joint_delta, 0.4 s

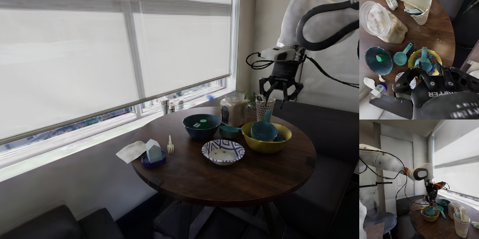R joints 7 -11 -14 -122 -5 120 -112, 534 -77 162, 16 -3 -99, -94 -32 -14, 50. Camera 296 627 406, 68 -62 -39, -70 -71 -7

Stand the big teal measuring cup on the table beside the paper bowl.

R504511486512525510426499
